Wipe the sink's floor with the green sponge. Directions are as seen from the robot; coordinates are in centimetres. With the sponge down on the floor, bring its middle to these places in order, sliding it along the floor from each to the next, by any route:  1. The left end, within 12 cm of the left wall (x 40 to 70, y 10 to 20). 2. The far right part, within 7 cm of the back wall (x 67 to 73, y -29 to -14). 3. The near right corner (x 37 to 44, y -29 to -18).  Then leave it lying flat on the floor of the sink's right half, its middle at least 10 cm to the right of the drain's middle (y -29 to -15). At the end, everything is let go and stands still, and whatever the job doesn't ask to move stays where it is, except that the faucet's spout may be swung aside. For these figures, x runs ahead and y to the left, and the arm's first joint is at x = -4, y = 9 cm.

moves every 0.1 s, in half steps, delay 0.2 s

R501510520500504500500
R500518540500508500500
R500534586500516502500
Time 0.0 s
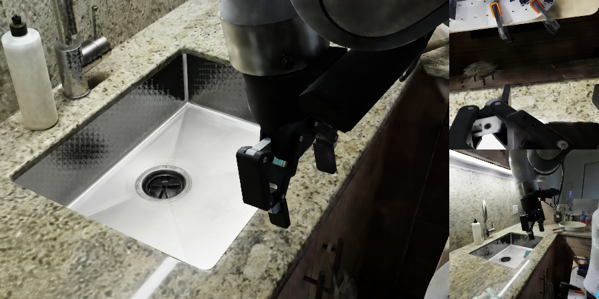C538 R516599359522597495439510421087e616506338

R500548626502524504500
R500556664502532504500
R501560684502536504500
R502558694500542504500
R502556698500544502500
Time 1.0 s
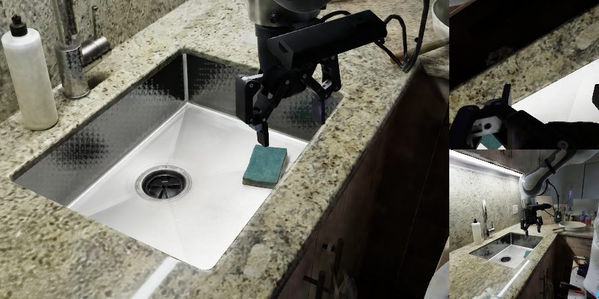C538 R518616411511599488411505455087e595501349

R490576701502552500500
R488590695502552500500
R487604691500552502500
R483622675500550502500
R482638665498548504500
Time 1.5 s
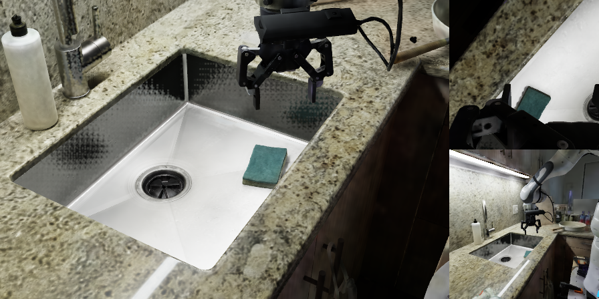C538 R519628446505599487401503485087e578503371

R481646639498542504500
R482650621498536504500
R483634595500530502500
R482618577500526502500
R483586557500520502500
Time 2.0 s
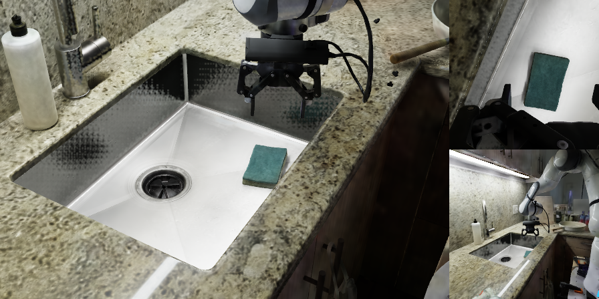C538 R519653470500599487401501511087e564515394

R482562543500516504500
R486532533502512504500
R487512525502508504500
R489500519500506504500
R489494515500506504500
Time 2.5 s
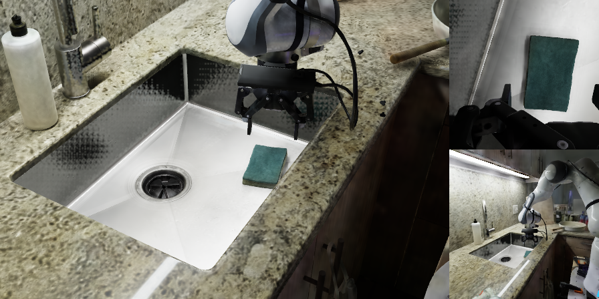C538 R518669477499599487402501519087e557526404

R491494512500506502500
R491496510
R492498508
R496500504
hold
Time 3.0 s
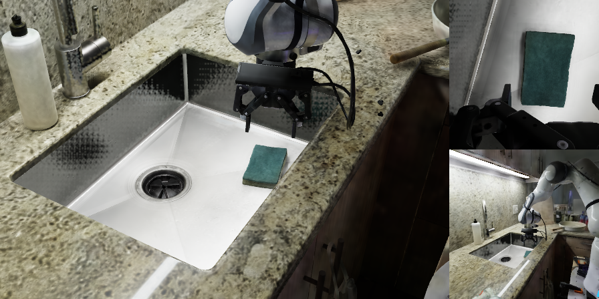C538 R517668479498599488402500521087e557526405

hold
hold
R500498496
R500498496
R500498496
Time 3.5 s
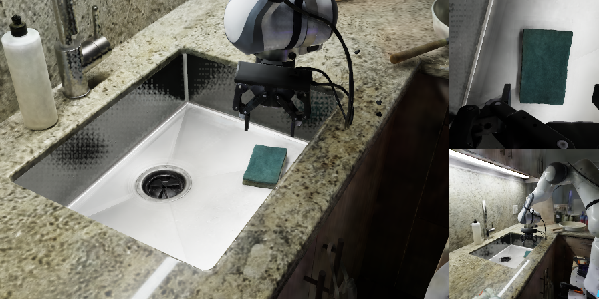C538 R517669480497599488402500522087e557527405

hold
hold
R496516492
R493532488500504502500
R493560486500508502500
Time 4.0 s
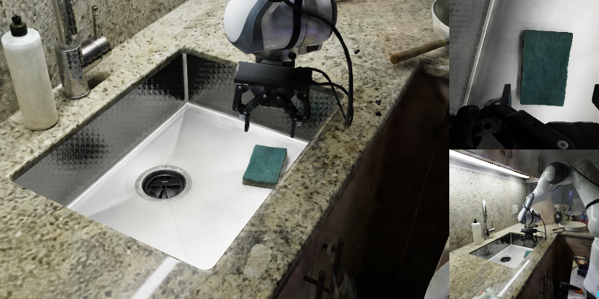C538 R517669479498599487402500522087e557527405

R493582488502512500500
R496588496504510500500
R498586502506506500500
R496568510506504502500
R497550514506502502500
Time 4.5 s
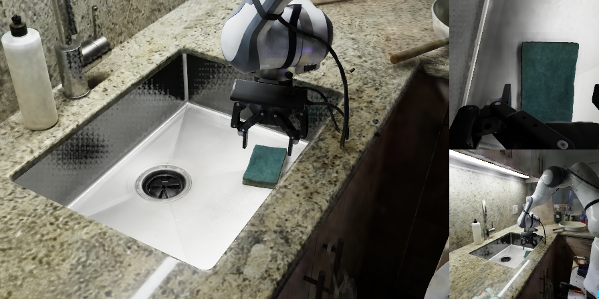C538 R516679475497599485404501526087e554531408

R497532516506502502500
R497520516506500502500
R497512514506500502500
R497508512506500502500
R496506510506500502500
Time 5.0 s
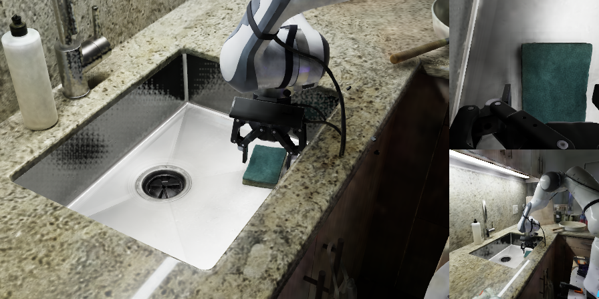C538 R516686475497599485404502528087e552537411

R496506510506500502500
R498506510506500502500
R498506510506500502500
R500506508
R500504504
hold
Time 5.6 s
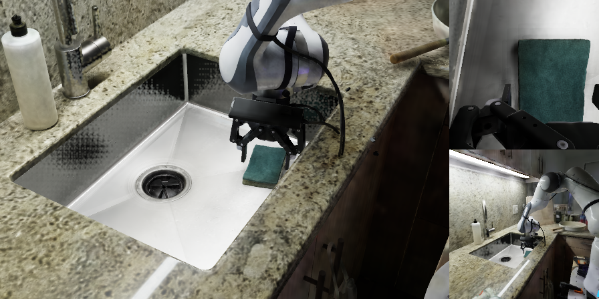C538 R515687477497599486404501528087e552537412

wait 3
R502498498
R502498498
R502498498
R502498498
R502498498
R502498498500500500486
R502498496500500500486
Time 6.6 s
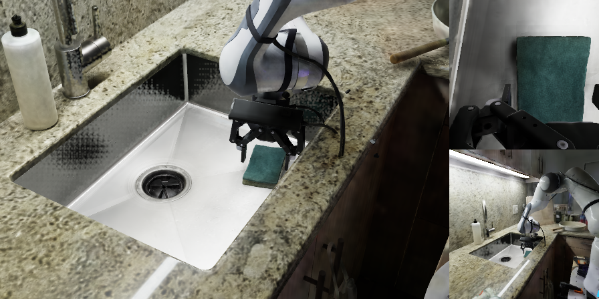C538 R515688477497599488404500528087e552538412

R502498496500500500479
R502498496500500500489
R502498498500500500481
R500498498500500500488
R500498498500500500460
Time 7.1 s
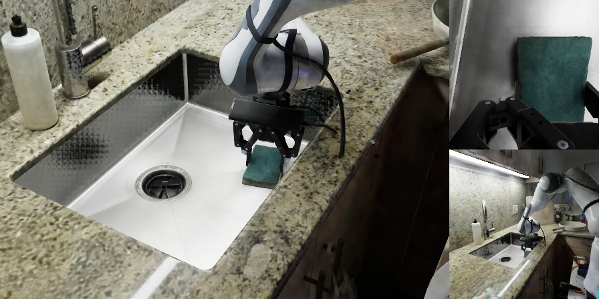C538 R515688477497599487404500528065e552538412

R500500498500500500460
R491498484500494500460
R482498469500488500460
R465496442498476500490
R450498418498464498490
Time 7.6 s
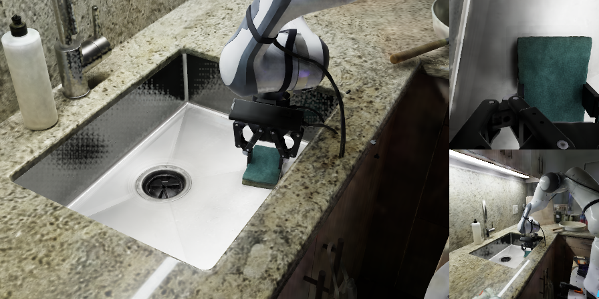C538 R515688477496599488404500528062e552537412

R437498397500450498490
R432498385500440496490
R432500379502430496490
R432502379502424496490
R434502381502418496490
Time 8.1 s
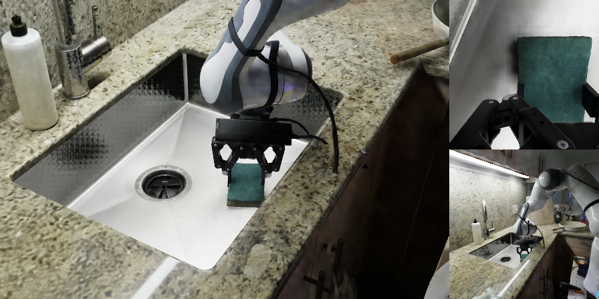C538 R504687460498599485400498502062e548535407

R436504383502416496490
R434504385502414496490
R432506387502416496490
R433506391502420496490
R435506397502424496490
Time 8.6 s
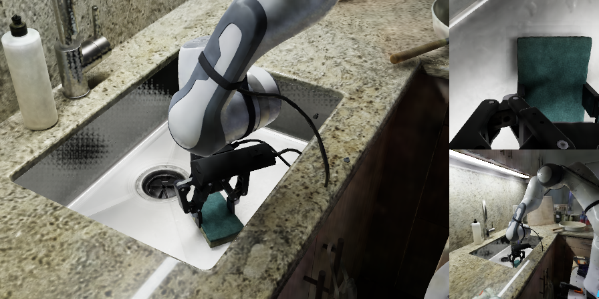C538 R489687437506599486412498453062e542532398

R442506411502432496490
R446506425502440494490
R454506452502454494490
R459506472502466494490
R464506504502480494490
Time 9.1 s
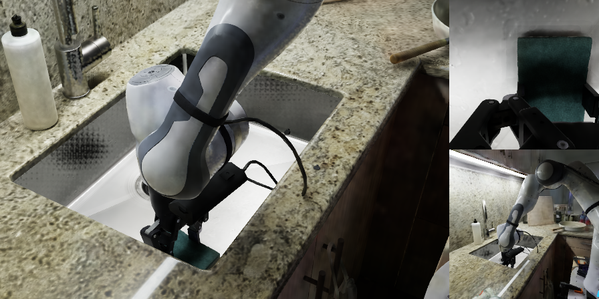C538 R476687416510599489439498420061e537532391

R467510526504488494490
R482512551504492494490
R495514568504494494490
R523514597504496494490
R546514618504496494490
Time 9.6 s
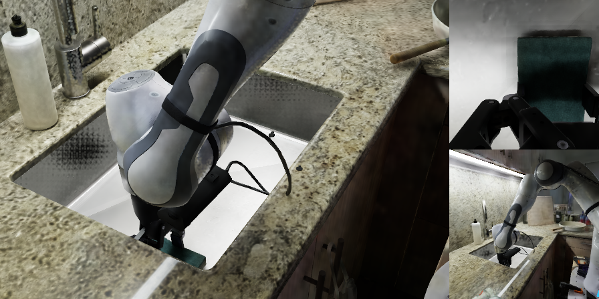C538 R470686413510599490448497415061e535533390

R565514635504496492490
R573514641504496492490
R573514641504496492490
R573514639502496492490
R569514641502496492490
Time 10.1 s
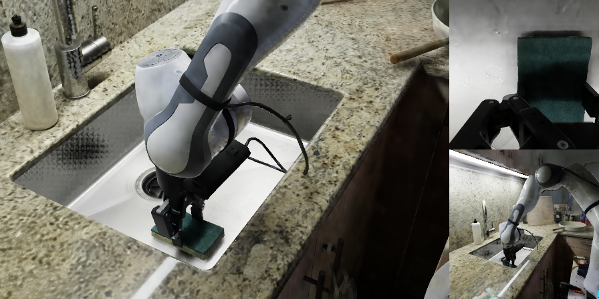C538 R480687432510599491448497415061e539534397

R567514643502496492490
R555516645502496494490
R547518648504496494490
R523520645504496496490
R505520640504496496490
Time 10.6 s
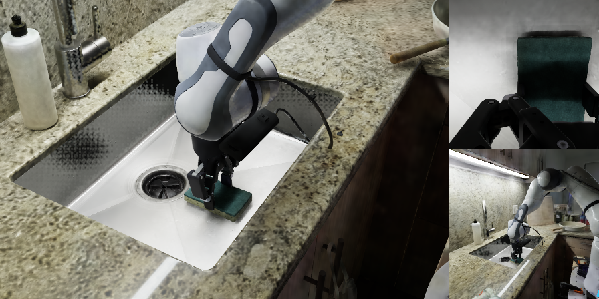C538 R493687456509599491448497415061e545537406

R471520636506496500490
R446522633506496502490
R420522626506496504490
R402522619506496504490
R395520605506498506490
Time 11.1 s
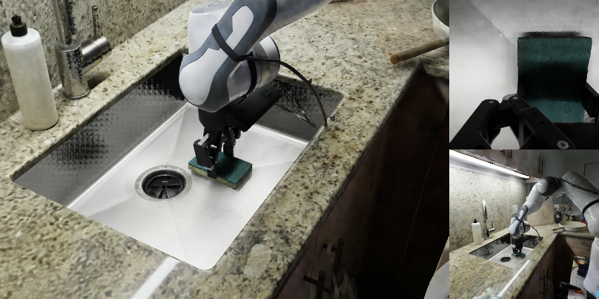C538 R491687478505600495448499415061e547545414

R393518595504498506490
R406516579504498504490
R415514568504498504490
R433512553
R446510543
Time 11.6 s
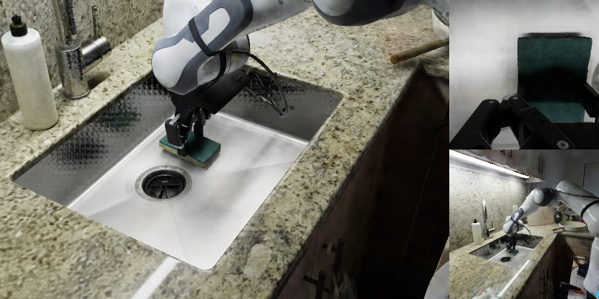C538 R475686494499600499449499414061e543559418

R465510530
R479512521
R489514513
R492514508
R494514504
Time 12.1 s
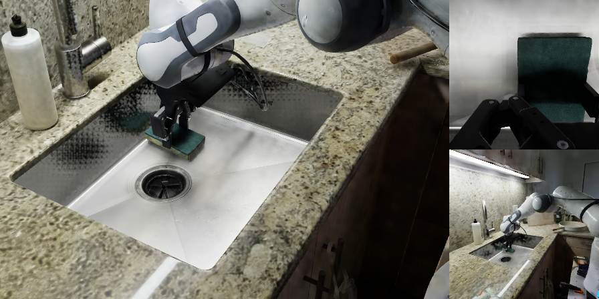C538 R468686500497600501449499414061e541567419

R494512504
R494508506
R493504510
R495502510
R495500510
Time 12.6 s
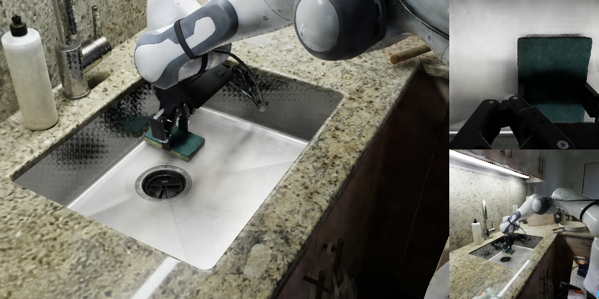C538 R467687499499600499450499414061e540570419

R496500508
R500500508
R502500506
R502498506
R502498504
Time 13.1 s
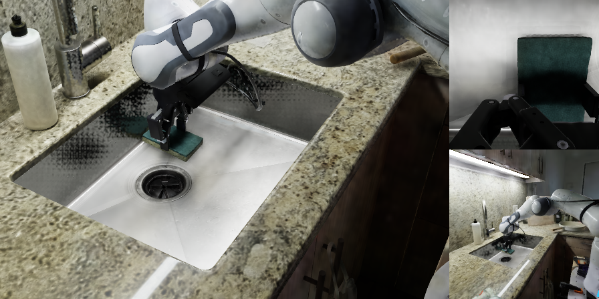C538 R466688500500600499450499413061e540572419

R502498504
R502500504
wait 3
R516492493
R531486486498502498490
R563484471496502494490
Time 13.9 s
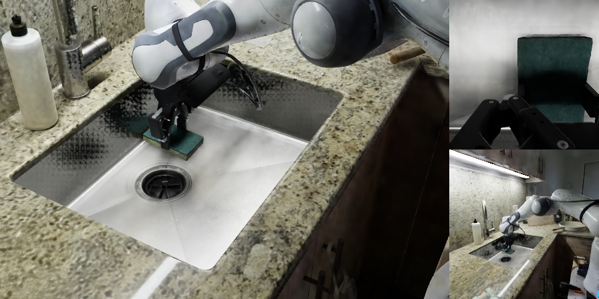C538 R467687501499600500450500414061e540571419

R594480457494500490490
R625482442489500489490
R649482429487500485490
R660484418487498485490
R660484412487498483490
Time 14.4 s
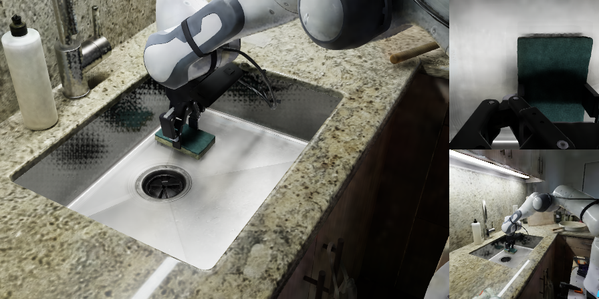C538 R475687500502600500448501414061e542564419

R658482406487496483490
R655482404487496483490
R651482404489494487490
R652484406491494488490
R638488411494494490490
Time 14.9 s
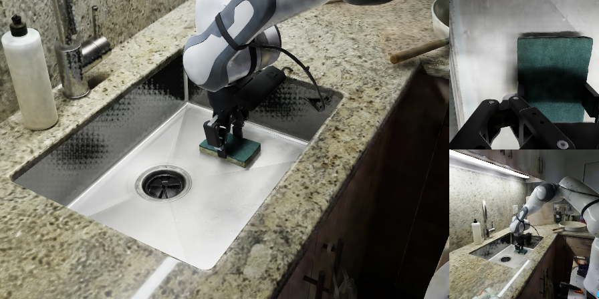C538 R500687492510599494447500415061e549550418

R626492416496494492490
R600496425496492494490
R581500432496492496490
R557498441494492496490
R540498450494494494490
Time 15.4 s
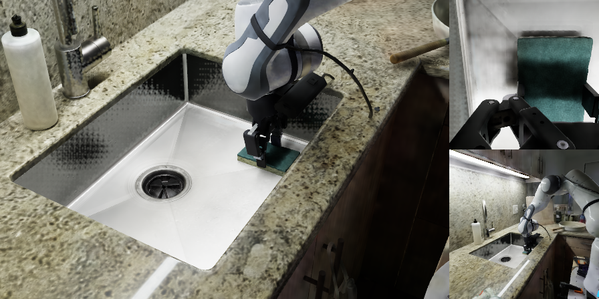C538 R519687484512599493447501415061e555540416

R530496456494494494490
R522496461496492496490
R520496463496492496490
R518494465496492496490
R516494467496494496490
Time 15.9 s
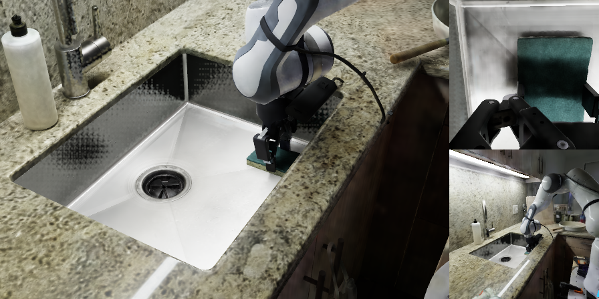C538 R523688482512599493447500415061e556538415

R511496475
R503498484
R498498492
R494498500
R492498504
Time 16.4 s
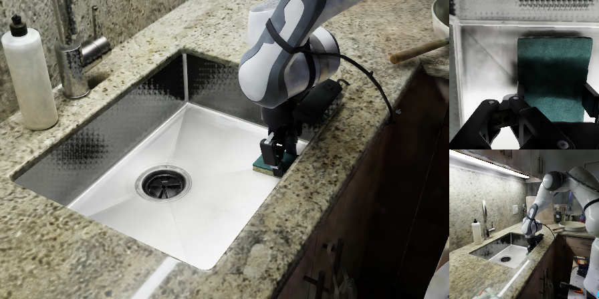C538 R526687477515599491450500414061e557536414

R492498506
R492498508
R494498508
R494498508
R494498508
R494498508
R496498508
R498500506
hold
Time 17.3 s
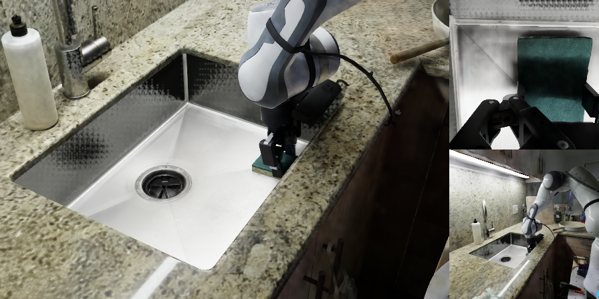C538 R526687477514599491450500413061e558536414

hold
hold
hold
R502500500500502500514
R502500500500502500509
R502498500500500500526
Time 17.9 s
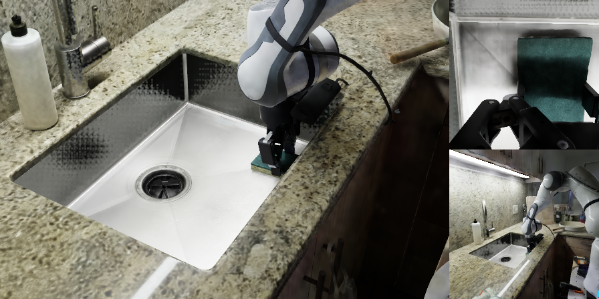C538 R525687478514599492450500414061e558536414

R502498500500500500521
R502496500500500500515
R502494500500500500506
R500476500
R498460502
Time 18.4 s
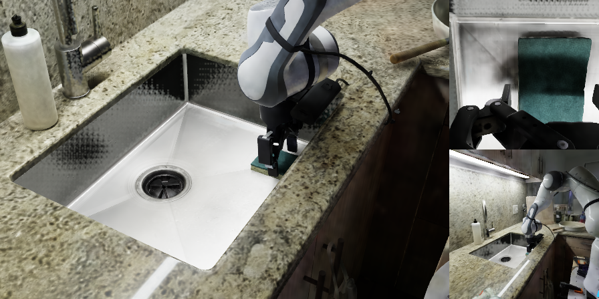C538 R525687478514599492449500414087e558535414

R490418502
R484382503
R472354503
R466342502
R468366498
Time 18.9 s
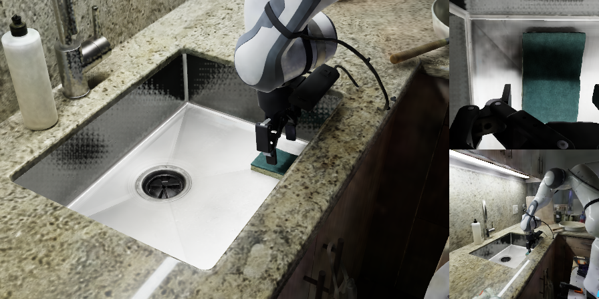C538 R524678480515599492449501414087e559532411

R472398493
R481444489
R487478485
R489496485
R491500484
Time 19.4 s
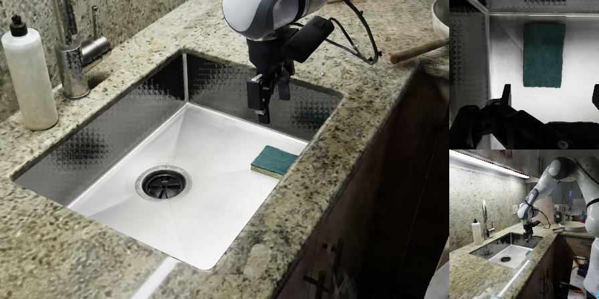C538 R520657482515599493450502413087e562523404

R491500486
R489500487
R491500488
R496500490
R500500494
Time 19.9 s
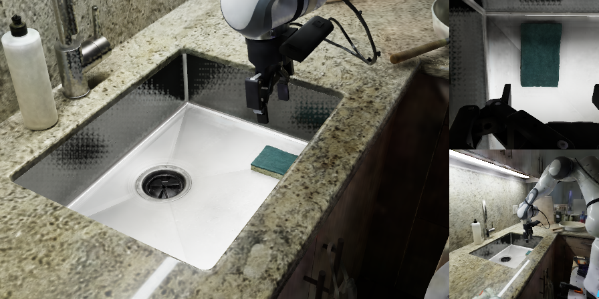C538 R519657481515599492449501414087e562523404

R504500498
R506500500
R506500500
R506498500
R504498500
R504498500
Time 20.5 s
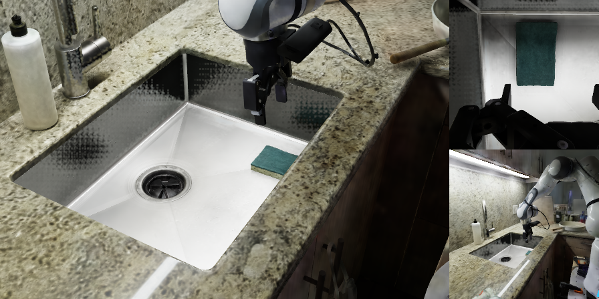C538 R518657480514599491449500414087e562523404

hold
hold
hold
hold
hold
hold
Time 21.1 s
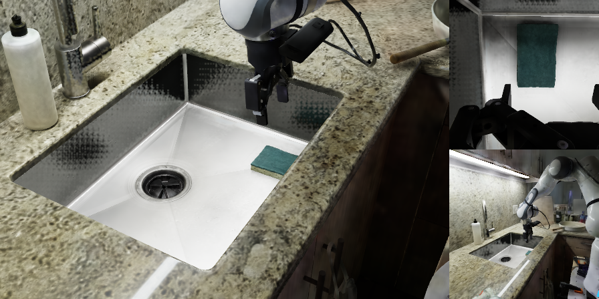C538 R519657480514599491449500414087e562522403

hold
hold
hold
hold
hold
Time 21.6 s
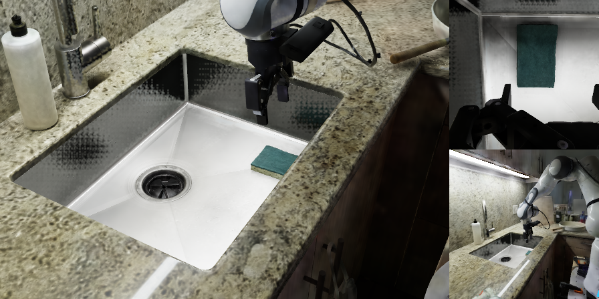C538 R519656480514599491449500414087e562522403

hold
hold
hold
hold
hold
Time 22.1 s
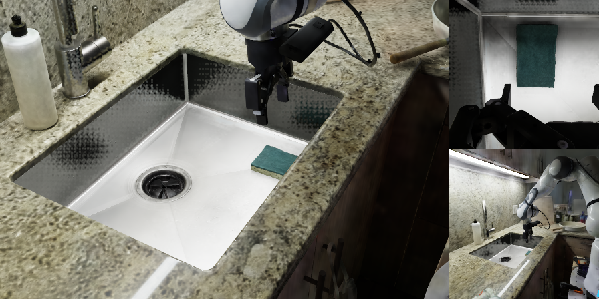C538 R519656480514599491449500414087e562522403

hold
hold
hold
hold
hold
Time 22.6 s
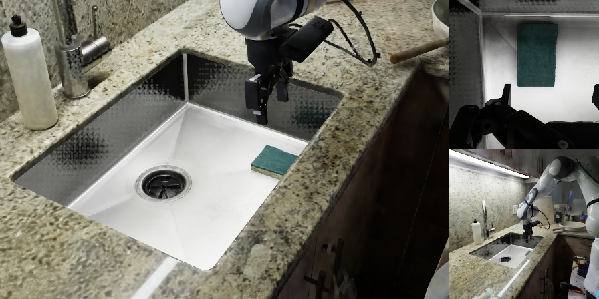C538 R519656480514599492449500414087e562522403

done
